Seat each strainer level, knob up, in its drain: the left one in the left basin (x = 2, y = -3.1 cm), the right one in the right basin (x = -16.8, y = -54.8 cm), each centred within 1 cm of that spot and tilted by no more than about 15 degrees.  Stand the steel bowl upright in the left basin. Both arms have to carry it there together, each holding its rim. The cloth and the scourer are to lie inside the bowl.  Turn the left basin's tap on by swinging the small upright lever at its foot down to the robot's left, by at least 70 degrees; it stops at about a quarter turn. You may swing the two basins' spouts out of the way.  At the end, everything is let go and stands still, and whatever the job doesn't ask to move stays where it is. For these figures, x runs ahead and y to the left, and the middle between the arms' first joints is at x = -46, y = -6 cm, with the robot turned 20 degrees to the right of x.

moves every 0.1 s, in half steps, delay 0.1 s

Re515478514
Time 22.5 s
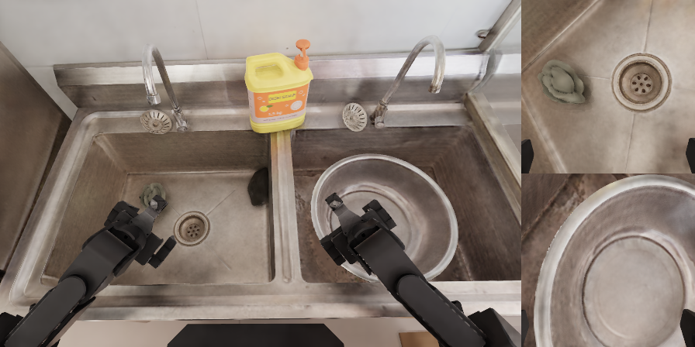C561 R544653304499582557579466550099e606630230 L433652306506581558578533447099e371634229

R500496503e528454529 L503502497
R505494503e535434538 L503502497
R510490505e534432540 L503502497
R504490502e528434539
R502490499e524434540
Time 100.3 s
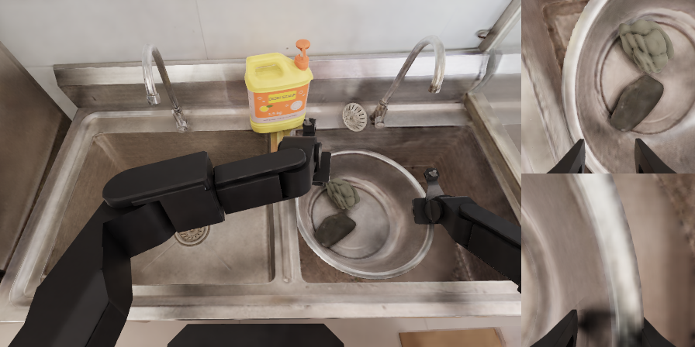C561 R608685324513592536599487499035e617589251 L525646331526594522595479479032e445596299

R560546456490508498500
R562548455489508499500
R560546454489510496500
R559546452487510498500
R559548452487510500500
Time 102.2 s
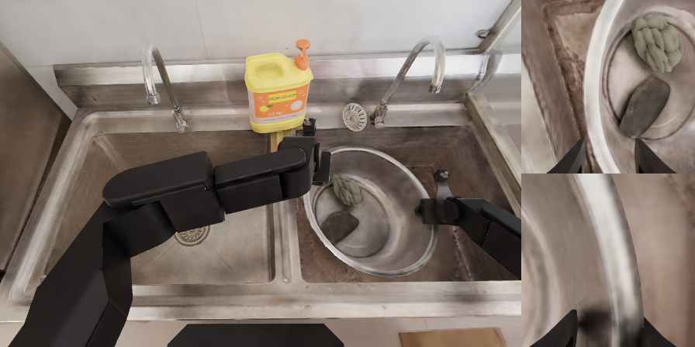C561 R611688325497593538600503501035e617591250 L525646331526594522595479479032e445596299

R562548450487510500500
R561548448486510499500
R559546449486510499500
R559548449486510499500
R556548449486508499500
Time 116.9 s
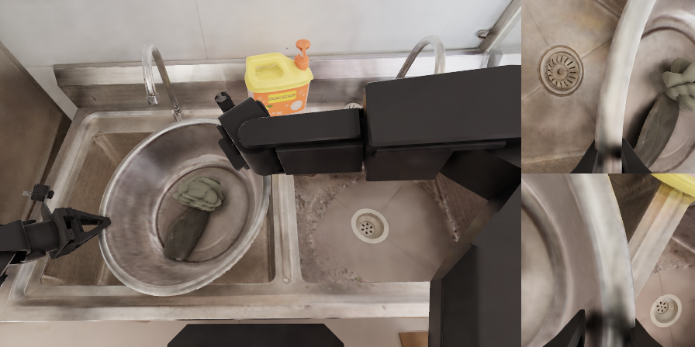C561 R493622333507595530584478550025e555549296 L413640302556568547569430519013e354611211

R475548532482490497490 L500552482475490514490
R473552536482488497490 L506554479470490515490
R479546531485492497490 L504548483476492512490
R478550527485492497490 L504550483476494512490
R474556528482490500490 L504556480473494515490
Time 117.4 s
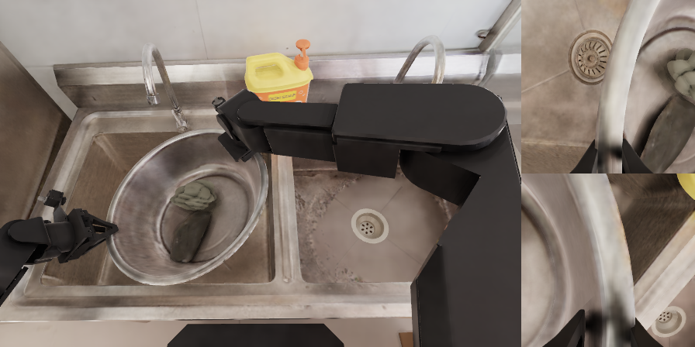C561 R490634341507598516578485560025e549558299 L413648301545581539572442538013e354611219

R475554526484492500490 L503552485475494514490
R473556523489492502490e444530508 L499558483476494515490
R467562520489492502490e440534507 L495562485477496517490
R469556519490492501490 L494560487479496515490
R464560513495496507490 L484564487483498517490
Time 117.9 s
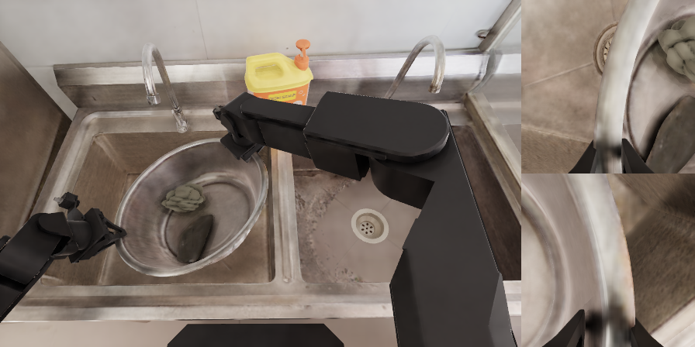C561 R488649348505600505574493567025e541567301 L414655300534590528575456549015e356613228

R462564508498496510490 L478570490487500519490
R463554506499496508490 L478564487487500516490
R460552500503500510490 L470568489493502519490
R455556496510502515490 L458570497501504523490
R460544490508502512490 L464564489497502518490
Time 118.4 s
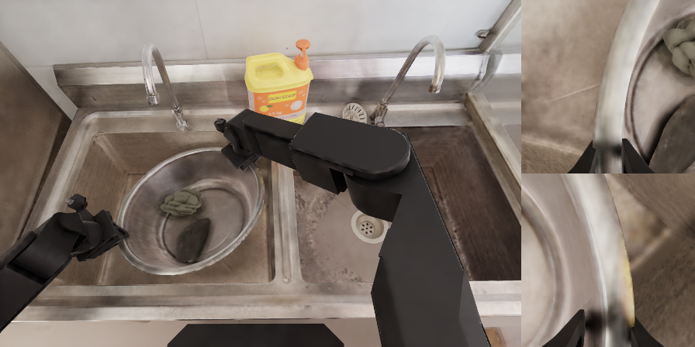C561 R484664351497600505575499567026e536579301 L411665303523593527580466549015e357613232

R459544483506502513490 L463564482496502517490
R454540484507500515490 L460560487501504517490
R458536478506500513490 L460560484499504517490
R462522480503498510490 L466550479495502515490
R465516480502498509490 L468546475495500512490
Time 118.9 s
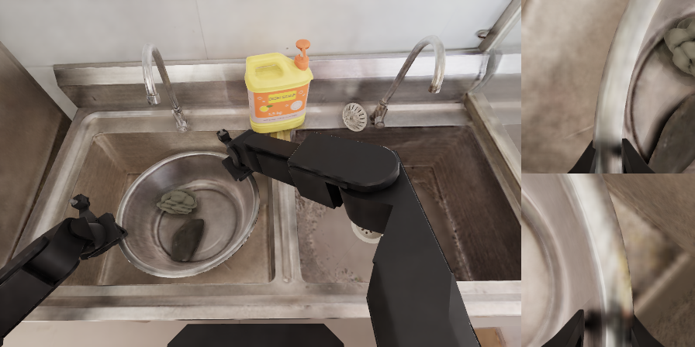C561 R481676351489598514578500563026e536587300 L406672306515593533585471544015e358614232

R463514484503498510490 L469544479498500513490
R463514482502498511490 L469542479495500512490
R465512480501498510490 L472542477493502511490
R467508483501498510490 L473540478495502510490
R467506483502498509490 L472540477493500511490
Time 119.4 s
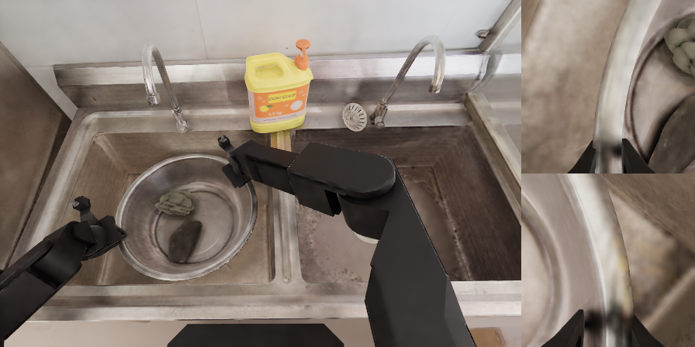C561 R480681350485597518579501561026e536591300 L403675307512593536587473541015e357614231

R467506483501498507490 L471538478495500512490
R466506482499496508490 L474540475495500510490
R467502483498496507490 L476536475494500508490
R469498485498496507490 L477532473492498509490
R468492488498496507490 L476528475492498509490
